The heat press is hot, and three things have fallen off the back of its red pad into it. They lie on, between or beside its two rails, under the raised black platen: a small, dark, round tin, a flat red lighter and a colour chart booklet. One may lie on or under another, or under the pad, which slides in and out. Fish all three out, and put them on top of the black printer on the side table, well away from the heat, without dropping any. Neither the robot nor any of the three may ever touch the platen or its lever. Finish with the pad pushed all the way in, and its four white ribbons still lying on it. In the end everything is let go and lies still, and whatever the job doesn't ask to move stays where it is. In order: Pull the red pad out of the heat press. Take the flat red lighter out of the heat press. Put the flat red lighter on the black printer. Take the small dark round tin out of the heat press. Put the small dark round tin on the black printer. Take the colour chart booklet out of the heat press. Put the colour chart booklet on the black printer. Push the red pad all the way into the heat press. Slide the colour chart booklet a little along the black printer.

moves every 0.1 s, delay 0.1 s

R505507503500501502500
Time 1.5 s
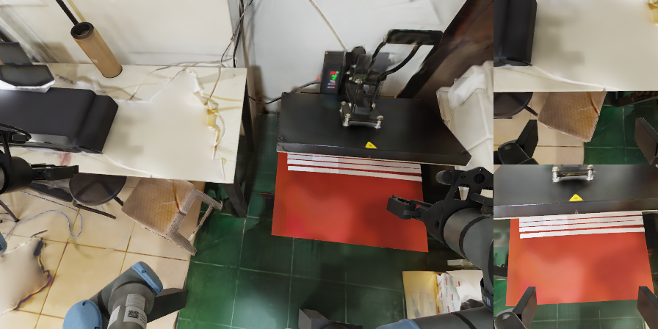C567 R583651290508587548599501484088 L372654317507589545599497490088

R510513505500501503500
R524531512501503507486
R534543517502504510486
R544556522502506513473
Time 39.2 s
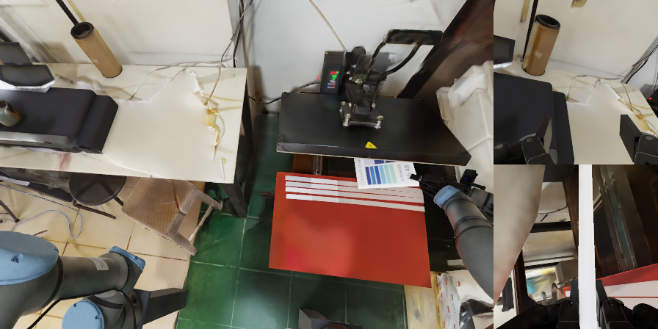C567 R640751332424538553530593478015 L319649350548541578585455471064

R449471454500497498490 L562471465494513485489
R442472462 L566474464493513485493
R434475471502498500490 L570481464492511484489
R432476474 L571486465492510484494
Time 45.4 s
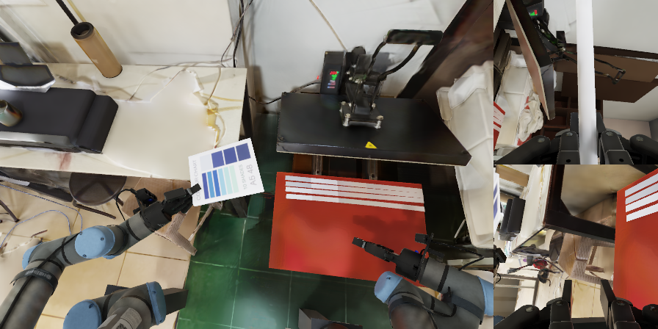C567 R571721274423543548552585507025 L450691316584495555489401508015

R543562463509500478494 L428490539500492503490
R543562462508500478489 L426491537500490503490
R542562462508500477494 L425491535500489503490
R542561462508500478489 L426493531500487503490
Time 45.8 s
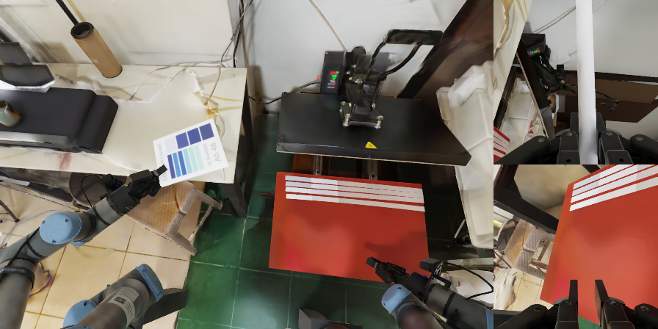C567 R588743261438557553574565516014 L423688330577498563492401507015

R542561462509499478495 L427493529500485503490
R543561462508498477489 L425494527500483503490
R543561463507497476494 L422494526500481503490
R545559464504493473494 L420495523500479503490
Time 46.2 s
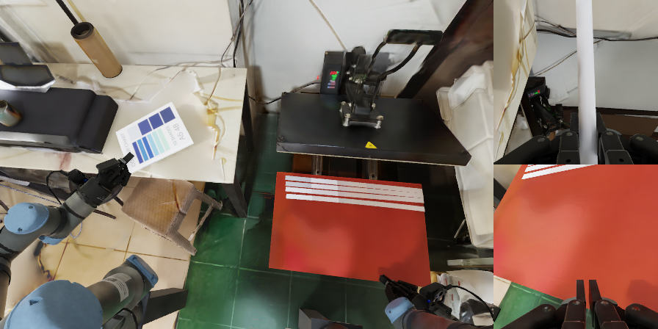C567 R604766248455567560589539524003 L396685340564500577493400505015

R547557464502489471500 L419495520500477503490
R540544474498487474500 L418496517500475503490
R533534484497488478500 L416496515501473503490
R518516502497492488500 L416496514501472503490
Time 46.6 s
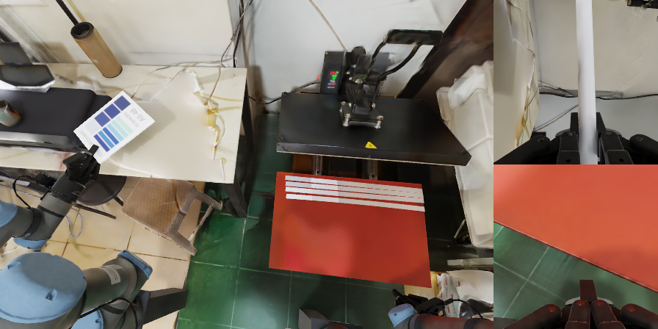C567 R621785236474579555592504538000 L362684348534502594496400503015

R509508512499496495500 L417496512501471502490
R501500515 L417497512501471502490
R501500511 L416498512501472502490
R500500507 L428504511501477502490
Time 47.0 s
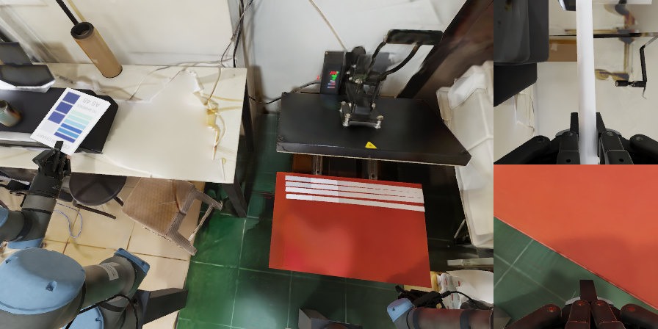C567 R624787240476581554591500541000 L335683352502501600498400501015

R500501507 L441511510501481502490
R500501507 L463524508501489501490
R500501508 L474532507500494501490
R500500509 L488533505
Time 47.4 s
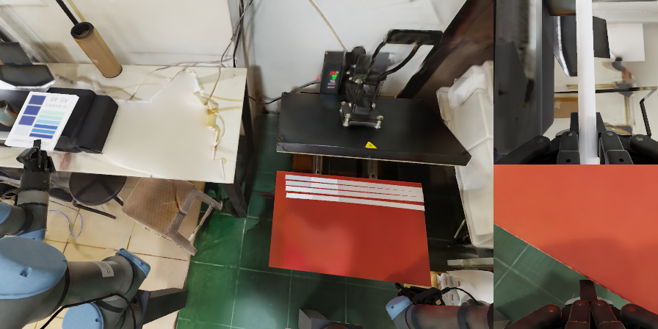C567 R624787243476581554591500541000 L315688355480500598500400500015

R500500510 L491527503
R501500514 L496515502
R501500517 L498506500
R502500522
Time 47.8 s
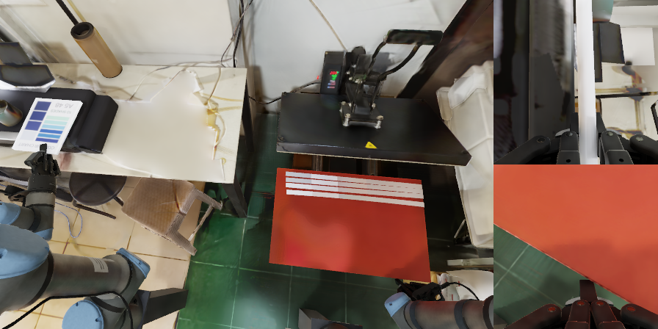C567 R625787247476581554591500541000 L312697357479500598500400500015

R502499525
R503499531
R503499534
R504498539
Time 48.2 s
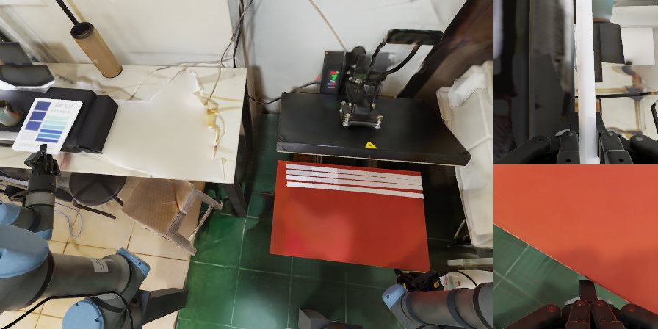C567 R626786257476581554591500541000 L312697356479500598500400500015

R504498541
R505498545
R505498546
R505498547
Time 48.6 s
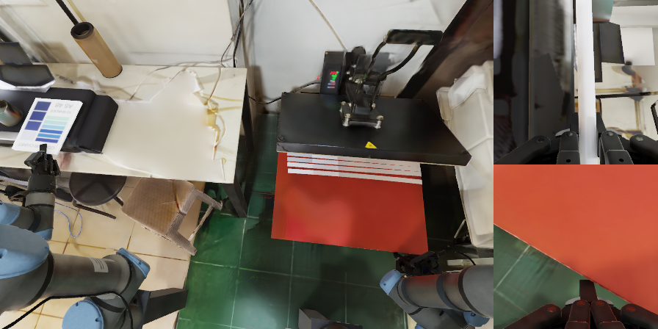C567 R628785274476581554591500541000 L312697356479500598500400500015

R505498546
R505498547
R505498546
R505498546
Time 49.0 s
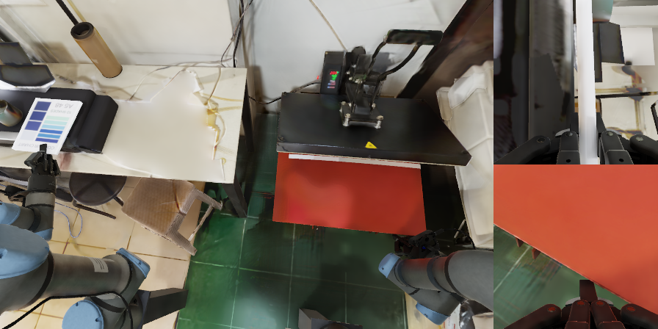C567 R630784289476581554591500541000 L312697356479500598500400500015

R505499546
R505499545
R505499544
R504499537
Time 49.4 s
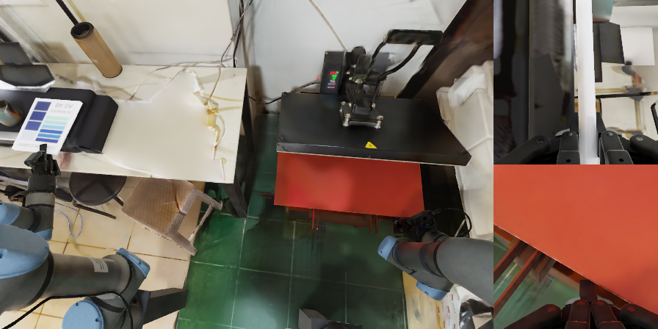C567 R632783306476581554591500541000 L312697356479500598500400500015

R503499532
R502500521
R501501515
R500501506
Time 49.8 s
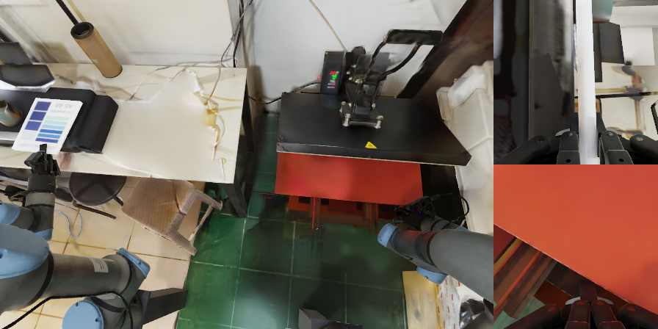C567 R633783316476581554591500541000 L312697356479500598500400500015

R500501503
hold
hold
L500500500500500500524
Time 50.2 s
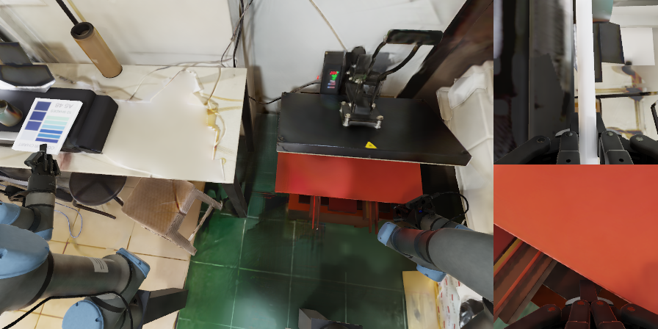C567 R633783318476581554591500541000 L312697356479500598500400500015

R499501500 L500500500500500500524
R500501502 L500500500500500500524
R500501504 L500500501500500500516
R500501505
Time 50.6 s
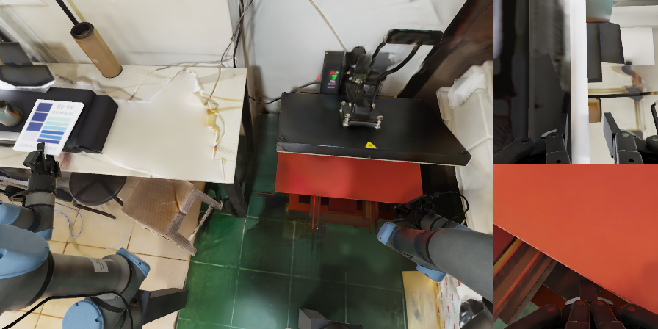C567 R633782318476581554591500541000 L312697356479500598500400500038

R500501505
R500501504
R500501504
R500501502
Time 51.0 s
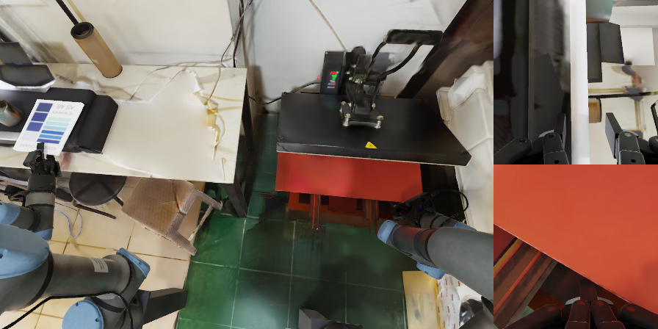C567 R633782320476581554591500541000 L312697357479500598500400500039

hold
hold
hold
R499502493 L502500492
R498502486 L504500483
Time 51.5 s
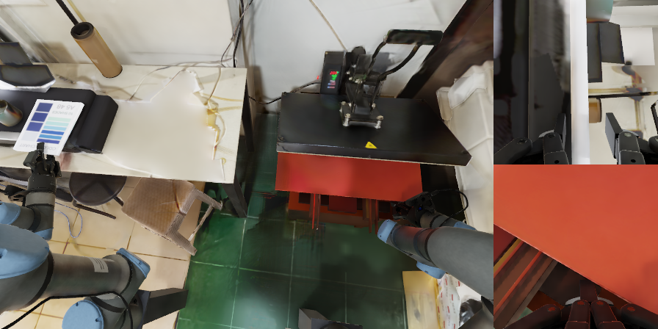C567 R633782320476581554591500541000 L312697356479500598500400500039

R496500474 L507495469
R496496469 L508491462
R497492473500500500518 L506484471
R499491480500500500518 L503481485
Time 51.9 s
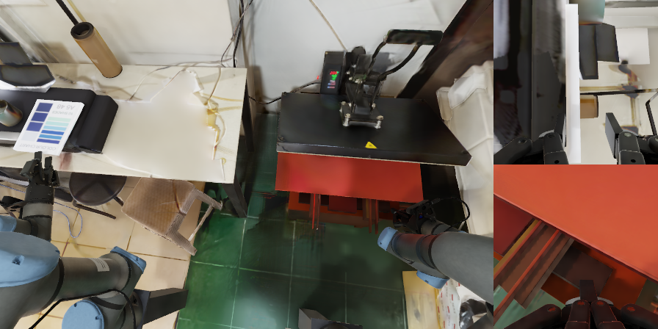C567 R632782311476581554591500541000 L315695346479500598500400500039

R499488485500500500536 L498486502
R498487484500500500524 L495494508
R498485484500500500537 L492501515
R498485484500500500525 L491502517
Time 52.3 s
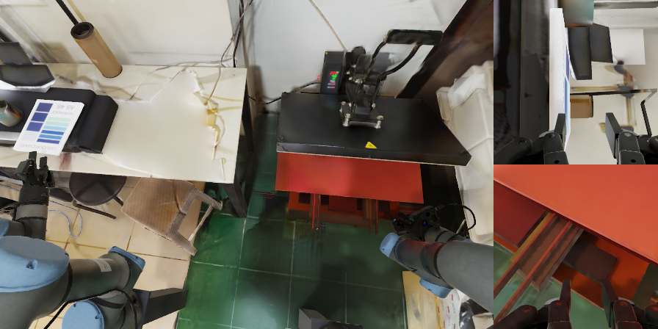C567 R631777306476581554591500541034 L314691346479500598500400500039

R498484484500500500537 L490502518
R498484485499500500528 L491502518
R499486486499500500532 L491501518
R499488487500500500524 L490501518
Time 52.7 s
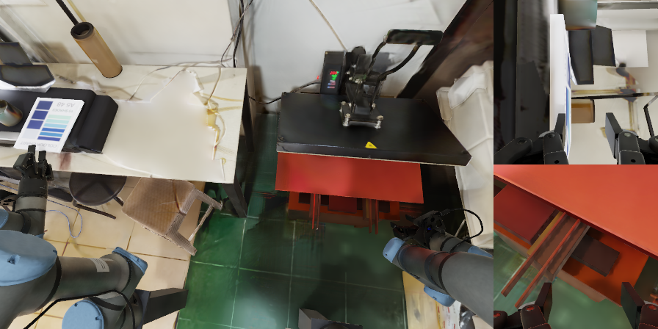C567 R631771300476581554591500541069 L310691352479500598500400500039

R499493491500500500513 L491501516
R499497496 L492501514
L496497504500500500507
L497493494500500500507
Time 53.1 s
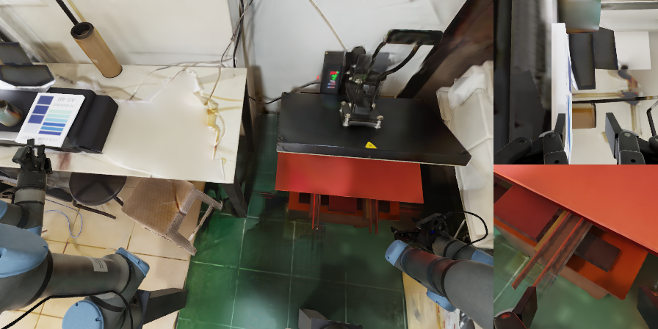C567 R630769298476581554591500541087 L307692358479500598500400500039

L498485481500500500524
L497480475500500500518
L496476471500500500534
L496476471500500500522
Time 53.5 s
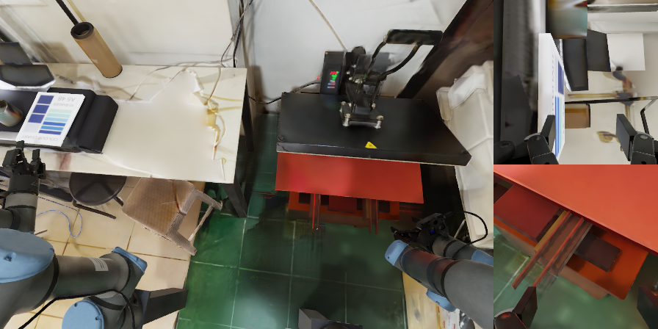C567 R630769298476581553591500541087 L306686352479500598500400500061

L497482477500500500524
L499487483500500500512
L500494492500500499507
L500497497
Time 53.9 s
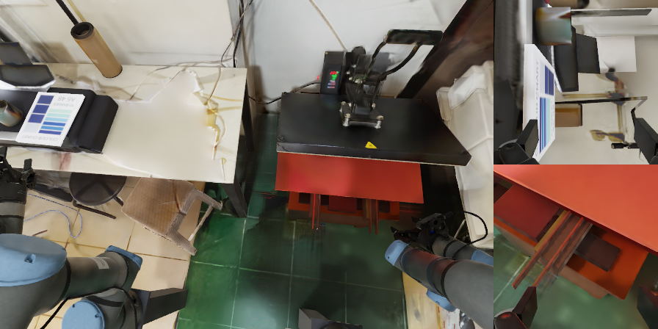C567 R630769298476581553591500541087 L305680344479500598500400500087

hold
hold
hold
hold
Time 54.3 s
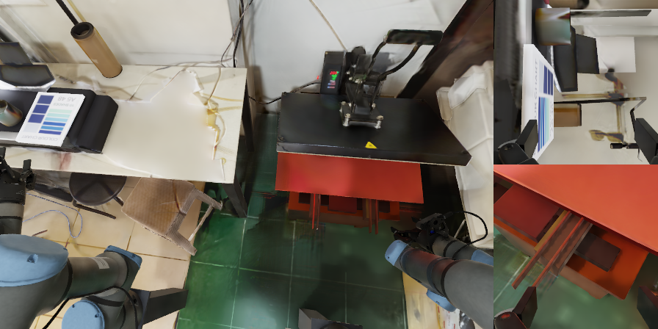C567 R630769298476581553591500541087 L305679344479500598500400500087

hold
hold
hold
hold
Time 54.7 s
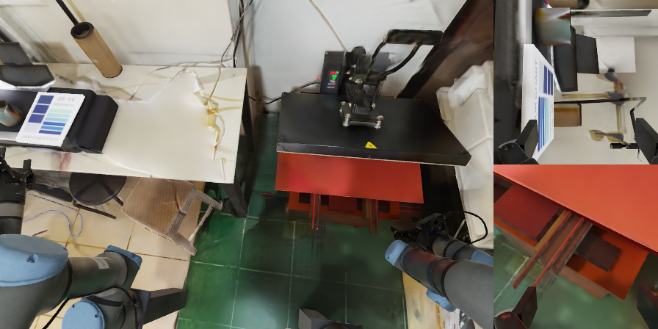C567 R630769298476581553591500541087 L305679344479500598499400500087

hold
hold
hold
hold
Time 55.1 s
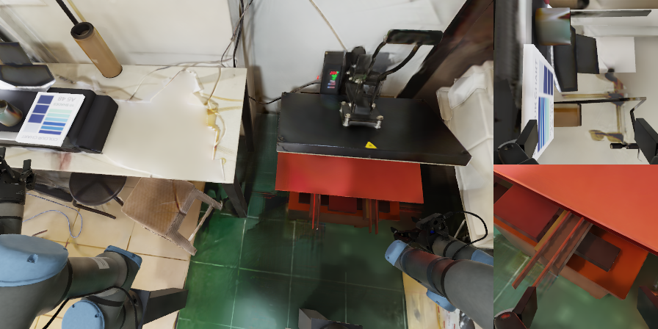C567 R630769298476581553591500541087 L305679344479500598499400500087

hold
hold
hold
hold
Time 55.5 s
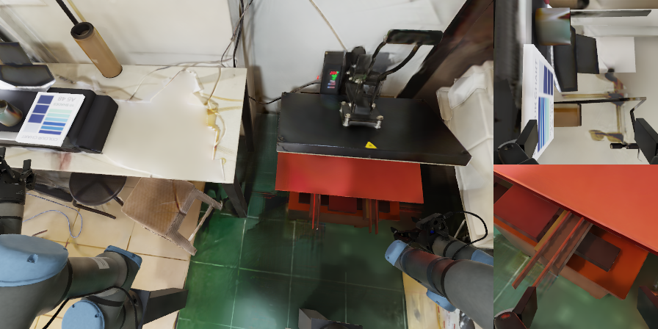C567 R630769298476581553591500541087 L305679344479500598499400500087

done
